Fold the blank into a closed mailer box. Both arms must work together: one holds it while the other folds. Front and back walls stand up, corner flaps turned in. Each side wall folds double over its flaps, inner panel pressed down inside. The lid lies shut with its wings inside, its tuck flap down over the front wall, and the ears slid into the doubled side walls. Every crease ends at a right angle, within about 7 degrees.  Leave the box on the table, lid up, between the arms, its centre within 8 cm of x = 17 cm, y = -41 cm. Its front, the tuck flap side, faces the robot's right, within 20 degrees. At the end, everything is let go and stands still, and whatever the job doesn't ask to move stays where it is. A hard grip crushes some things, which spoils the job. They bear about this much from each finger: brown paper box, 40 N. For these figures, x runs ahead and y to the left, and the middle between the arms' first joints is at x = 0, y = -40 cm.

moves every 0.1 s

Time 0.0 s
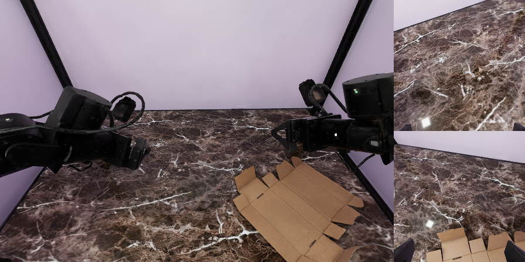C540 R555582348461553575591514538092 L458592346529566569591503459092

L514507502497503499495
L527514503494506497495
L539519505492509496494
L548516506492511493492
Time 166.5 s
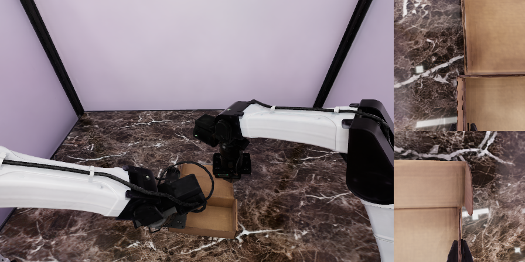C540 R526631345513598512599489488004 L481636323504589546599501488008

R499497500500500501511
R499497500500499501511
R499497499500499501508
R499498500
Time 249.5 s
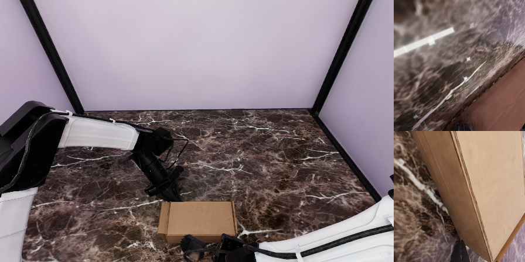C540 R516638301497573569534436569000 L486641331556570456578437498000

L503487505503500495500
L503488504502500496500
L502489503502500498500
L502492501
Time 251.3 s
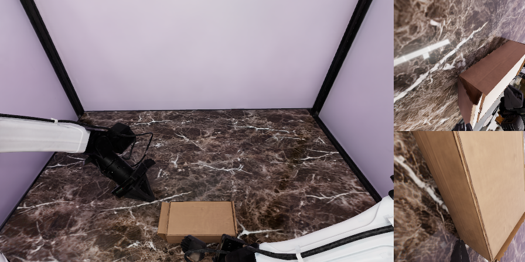C540 R516638301497573569534436569000 L467630328567569472572430499000

L493507491504496501500
L496511491503496502500
L496513488501495502500
L497511488501496503500
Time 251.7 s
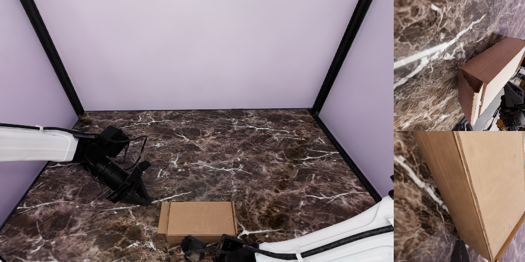C540 R516638301497573569534436569000 L466630325569568476570429499000

L498510491502496503500
L499510491502497503500
L498512490501497503500
L498512490501497503500
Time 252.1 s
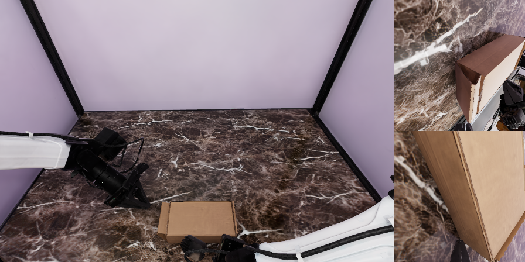C540 R516638301497573569534436569000 L466629322570568478569428499000

L498512493501497504500
L498513496500497504500
L498513499500497504500
L497514499500498504500
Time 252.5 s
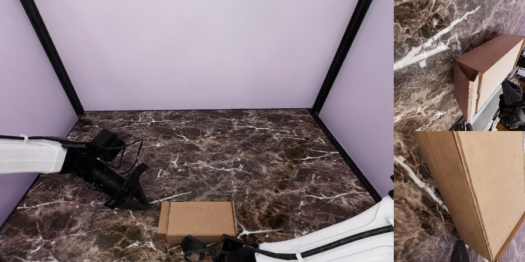C540 R516638301497573569534436569000 L467629321571568480569428499000

L497514498499498504500
L497514498499498504500
L497512498499499504500
L499509499500499503500
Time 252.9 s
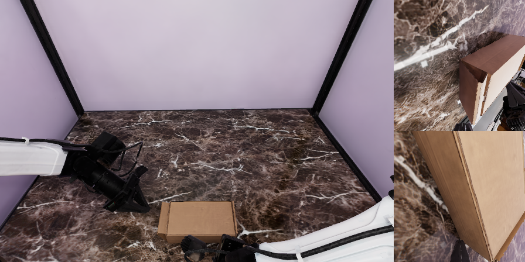C540 R516638301497573569534436569000 L466631321569569481571429500000

L499506500
L499505500
L499503499
hold
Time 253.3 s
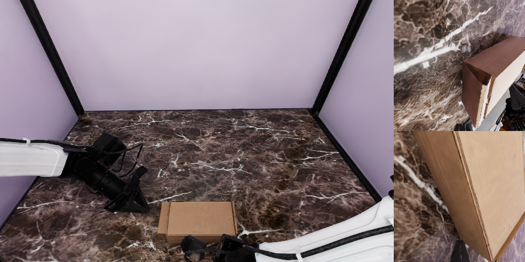C540 R516638301497573569534436569000 L466632321569570481572430500000

hold
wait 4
R499493499497504505500 L501497489506499502506
R499486499493508510500 L501495479513497504506
R498479498490512514500 L502490471520495505508
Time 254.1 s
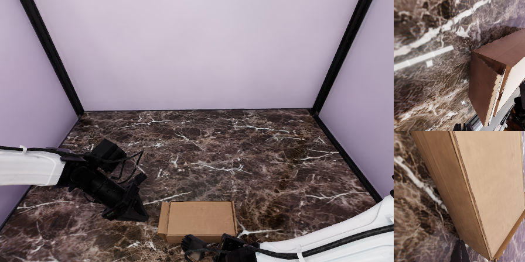C540 R517637301497573568536437569000 L465634314565574482575433497002

R497473496486514518500 L504482476526493504506
R496471495485516519500 L505481484528491504506
R497474494483516519500 L504485486527489505500
R494483499483516519500 L508491489526487506515
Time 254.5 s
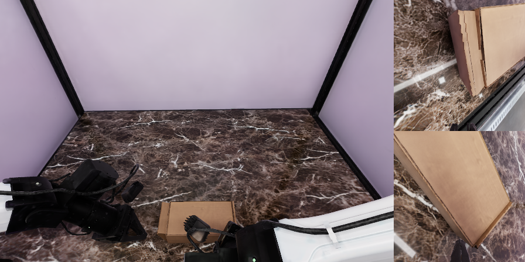C540 R516628301493579561555452568000 L467630302562578501577439480010

R491491504482516519500 L512493492526486506513
R486496509481516520500 L516494497527484505521
R480496510481516522500 L517494500528483504513
R475494509481516524500 L517492501529482503521
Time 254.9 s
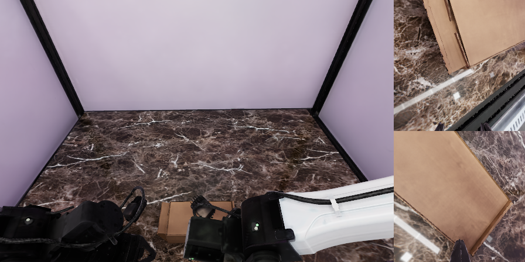C540 R515628306491585552571468563000 L471631293556580521582452468035

R472491508482516526500 L518491502529482502513
R471490508482515527500 L519488511525484499514
R471489509482515527500 L522482519522485495507
R470488510482515527500 L525479524518487493511
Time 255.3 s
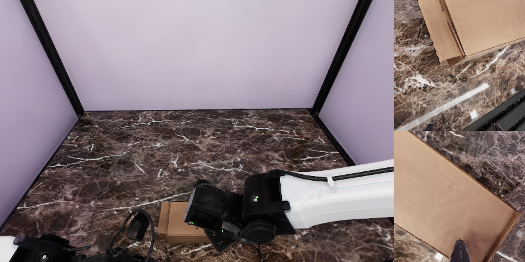C540 R512628312484589543584490553000 L474635291547578541587466465052

R469488510483515527500 L525480521516489493507
R468487510483515527500 L526482517515492494511
R467486511483515527500 L526483515514493494507
R468489509484513526500 L526484514514494494511
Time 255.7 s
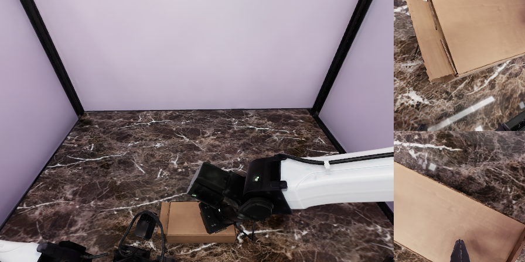C540 R508627317474590535592512538000 L478636294544574551589470466065

R469492506485512525500 L526484513514494494507
R471497503486511523500 L522482511512495494500
R473501502486510522500 L518480510509496493500
R477506502486510520500 L514479509507496493500
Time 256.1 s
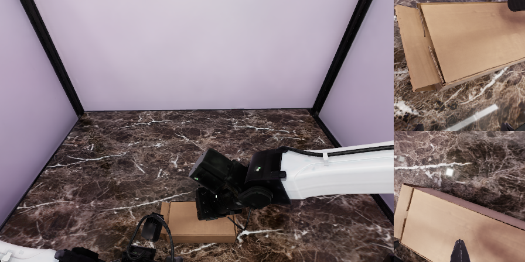C540 R502626320462587531592531525000 L481637295543571556590472466070

R480509502485510519500 L512480508506497494500
R482507500488507515500 L511481507505497494500
R484509497491504511500 L511481507505497495500
R486512495493501508500 L509484505504498495500
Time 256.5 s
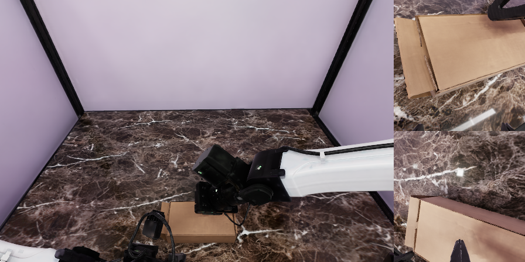C540 R500626322455584529589543515000 L484634297544567559589470467070

R489514494494500505500 L505489504503499497500
R492515494495499504500 L501496502
R493514494495499504500 L499498501
R494514494496499504500
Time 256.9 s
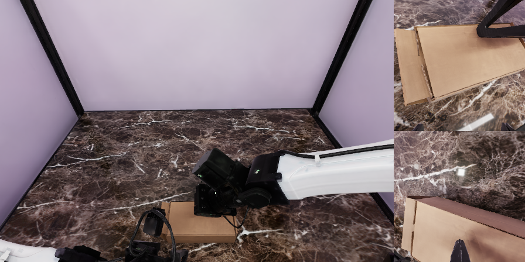C540 R500629322454584529589543514000 L484632298545565561589469467070

R494514494495499504500
R494511495496499504500
R493509495496499504500
R493508495496499504500
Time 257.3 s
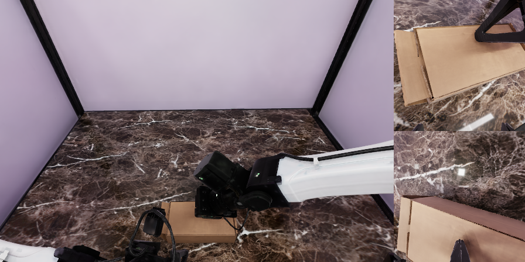C540 R500630321454584529589544514000 L485632298545565561589469467070

R493507495496499503500
R493507495496498503500 L499502499
R494507495495498503500 L499503499
R495506496496499503500 L499502499
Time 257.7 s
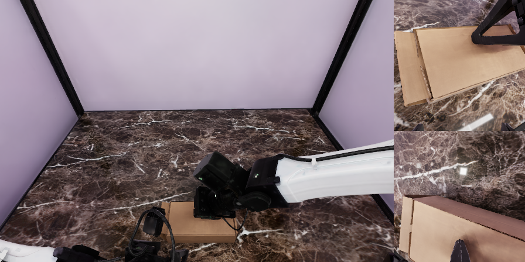C540 R499630321452583527588546514000 L485631298546565561589469467070

R497505497497499502500 L499502499
R499505497 L499502499
R501505498 L499502500
R502505498 L499502499
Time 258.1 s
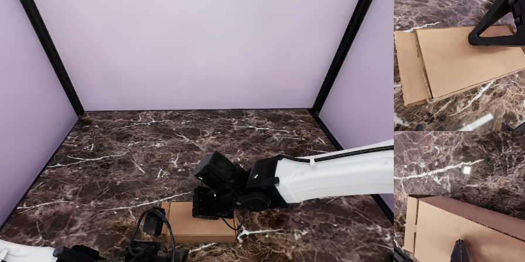C540 R497631321449582526586549514000 L485631298546565561589469467070

R503505498 L499502499
R504505499 L499502499
R504505499 L499502500
R503504499 L499502500
R503504499 L499502499
R503504499 L499502499
R503504499 L499502499
R503504498 L501507505
R503504498 L502510509
R503504498 L502513512
R503504498 L502512511
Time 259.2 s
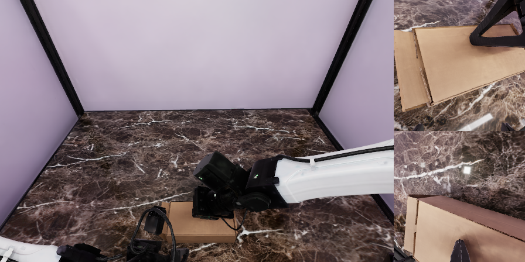C540 R497631321449582526586549514000 L485633299546565561589469467070

R503504498 L503510510
R503504498 L504507509
R503504498 L504507510
R503504499 L503507508
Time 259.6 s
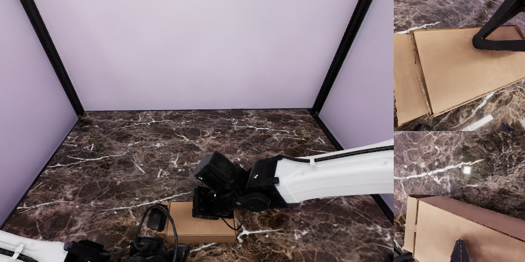C540 R497631321449582526586549514000 L486634301546565560589468467070

R503504499 L502507507
R503504499 L502506507
R503504498 L504506506
R503504498 L505505505
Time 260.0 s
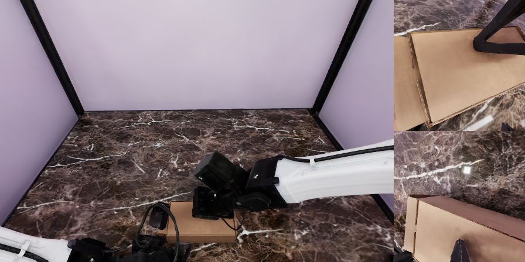C540 R497631321449582526586549514000 L486635302546565560589469466070

R503504499 L504505503
R503504499 L504502503
R503503499 L505500504
R503504499 L505500504
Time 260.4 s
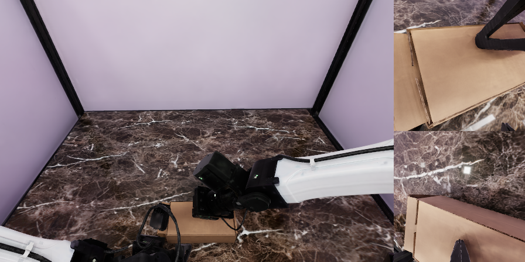C540 R497631321449582526586549514000 L486636302545566560589470466070

R503504499 L505500504
R503504499 L504499503
R503504499 L504498502
R503504499 L504496501
